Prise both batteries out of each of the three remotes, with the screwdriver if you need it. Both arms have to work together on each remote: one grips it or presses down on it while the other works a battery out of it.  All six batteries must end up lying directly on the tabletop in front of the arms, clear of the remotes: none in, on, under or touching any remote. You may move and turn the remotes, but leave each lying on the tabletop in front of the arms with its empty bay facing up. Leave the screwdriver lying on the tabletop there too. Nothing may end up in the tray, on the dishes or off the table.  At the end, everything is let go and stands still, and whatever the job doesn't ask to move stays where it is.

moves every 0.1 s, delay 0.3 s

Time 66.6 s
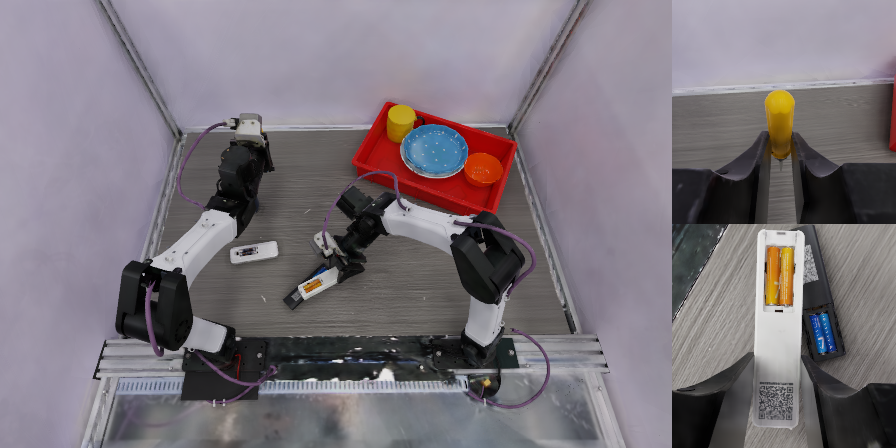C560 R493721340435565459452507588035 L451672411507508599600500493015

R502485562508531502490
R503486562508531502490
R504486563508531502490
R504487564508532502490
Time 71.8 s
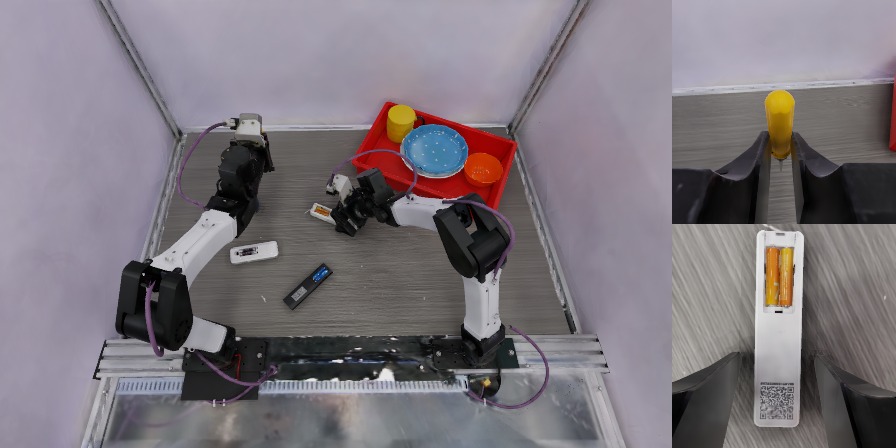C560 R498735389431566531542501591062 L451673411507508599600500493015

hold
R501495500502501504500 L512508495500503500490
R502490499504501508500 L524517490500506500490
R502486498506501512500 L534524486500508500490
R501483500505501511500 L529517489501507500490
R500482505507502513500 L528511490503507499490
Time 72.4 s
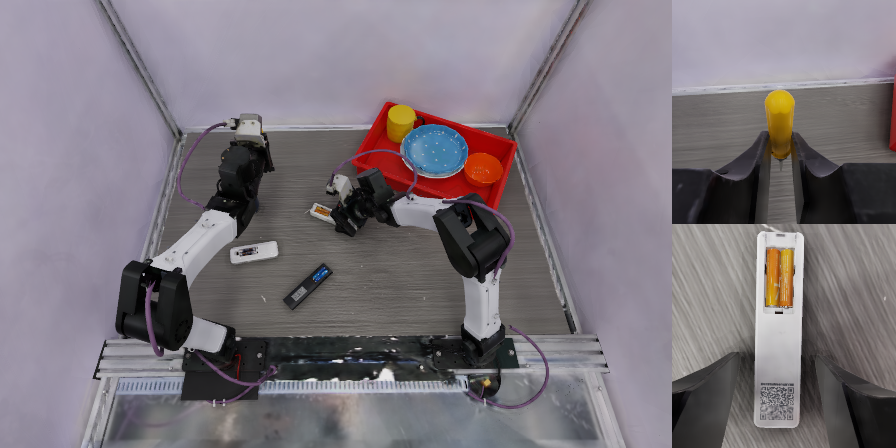C560 R498736388431565531542501591063 L452674410508508599600500492015

R499485506507502515500 L528510491503507499490
R501489503507502516500 L533517489503508499490
R500490504506501513500 L529516491502507499490
R499488506508501514500 L530518492502507499490
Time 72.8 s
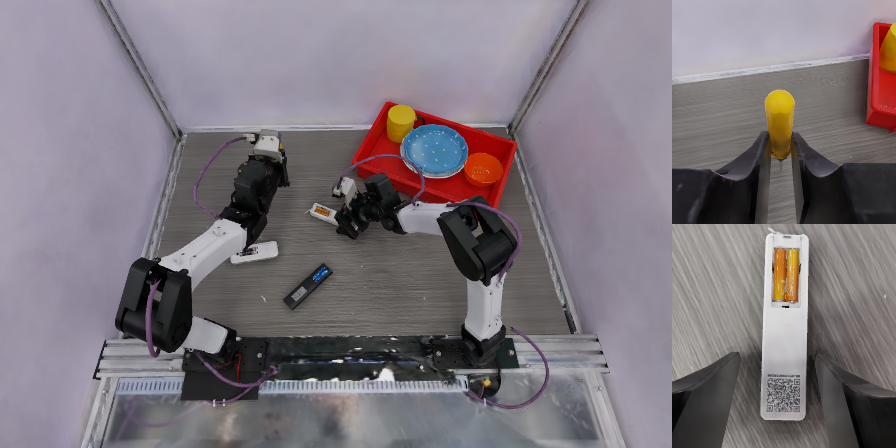C560 R499734387425557534542501591063 L462681405517511598599501483015

R498488506509501515500 L529520492501507499490
R500494503508501516500 L534524490501509500490
R501496503506501513500 L528520492501507500490
R500499505506501514500 L530520491501507499490
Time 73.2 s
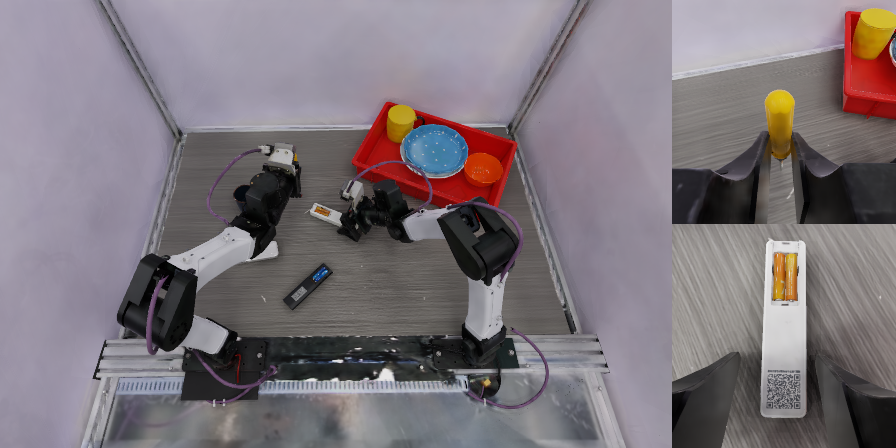C560 R500733387420547537542501591063 L471686401526510596597501474015

R501503503506501514500 L530519491501507499490
R502507501506501515500 L536522489501509499490
R503506501504501512500 L530520491501507499490
R503503502506501515500 L523523493501506499490
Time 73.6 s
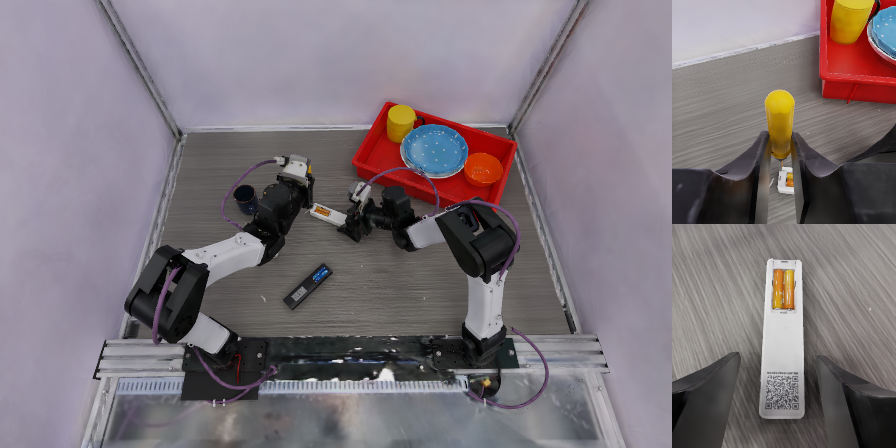C560 R500731387415535540542500591063 L479693398532512594595501467015

R503501503509501519500 L519523495502504499490
R504503502507501516500 L514525497502503498490
R504505500504501511500 L510526498
R503501500501501505482 L504516500
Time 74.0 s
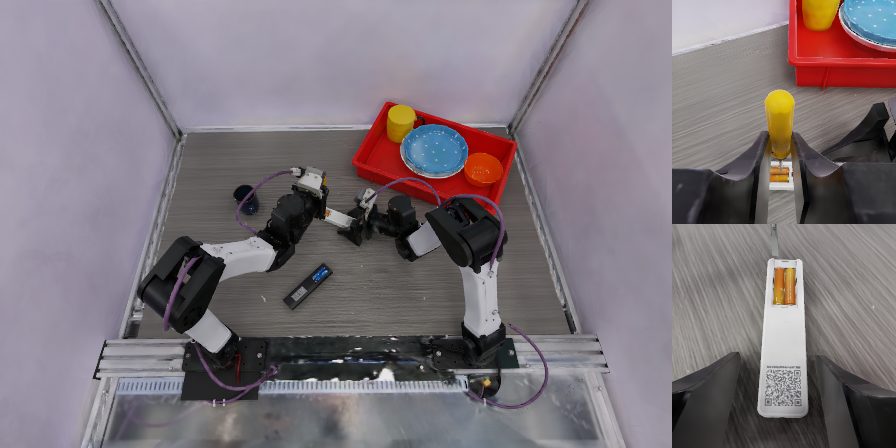C560 R500734387411521542543501590063 L489700394540513591591501459015

R502501500500501503482 L502505502503500498490
R503504500499502501487 L502497502503500497490
R503506500 L502497502503500498490
R504508500497502500500
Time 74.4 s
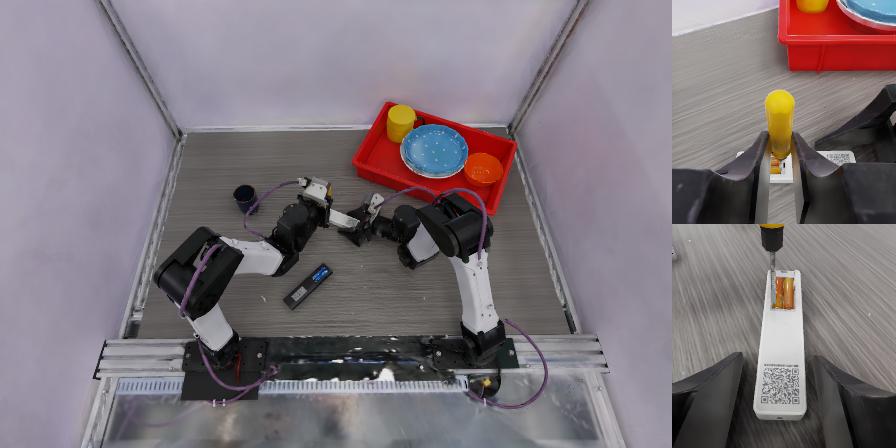C560 R500734387410509542542500591052 L491709392542514590590501457015

R504509500497502500500 L501501501
R504509501497502500475 L500503501
R503508501498502500475 L500503500
R503504502499502499482 L500503500
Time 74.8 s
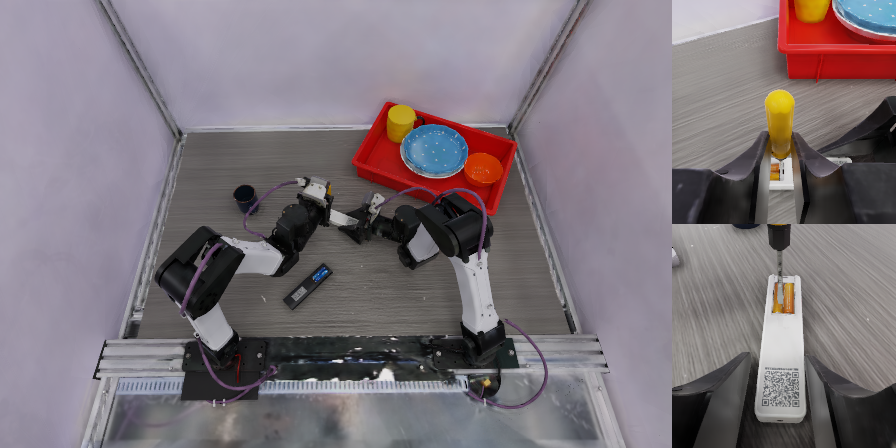C560 R500733387409507542542499591045 L491707393542510590590500457015

R502504501499501499485
R502504501499501499485
R502504501499501499485
R504514497495501497490
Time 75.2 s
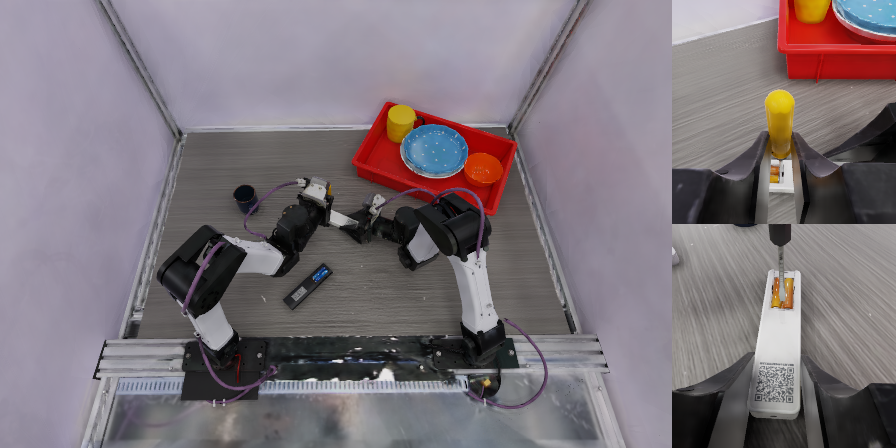C560 R500734387409507542542501591036 L492707393542510590590500457015

R505522495492501495490
R506528493489501494490
R506528492489501494490
R507532491487501493490
R508536489486501492490
R509539488485501492490
R509542487484501491490
R510544486483501490490
R511547485482501490490
R511549484481501490490
R511550483480501489490
R511550483481501489490
R511549483481501489490
R511549484481501490490
R511549484481501490490
R511549484481501490490
R511549484481501490490
R511549484481501490490
R511549484481501489490
R511549484481501489490 L499503498499502500490
R511549484481501489490 L498505496498504500490
R511549484481501490490 L498505496498504500490
R511549484481501490490 L501501497499504500490
R511549484481501490490 L500497500
R511549484481501489490 L498497501
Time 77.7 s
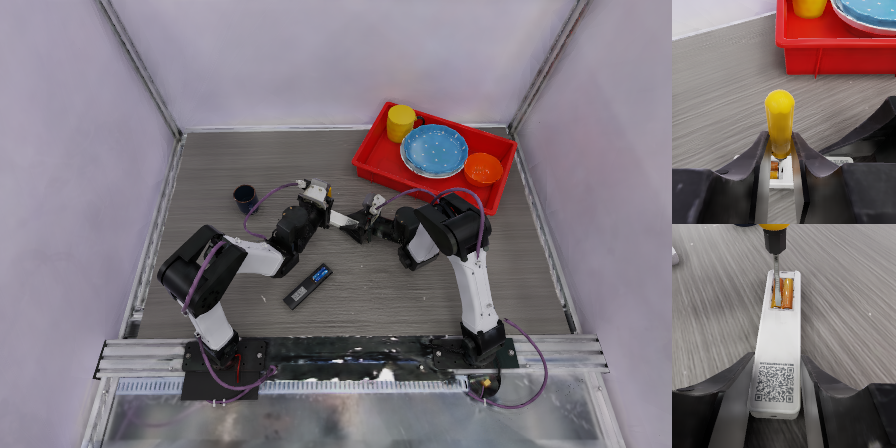C560 R500734387410507542542501591035 L492709392544512589590501456015

R511549484481501489490 L498497502
R511549484481501489490 L497496502
R511549484481501490490 L497497502
R511549484481501490490 L498497501
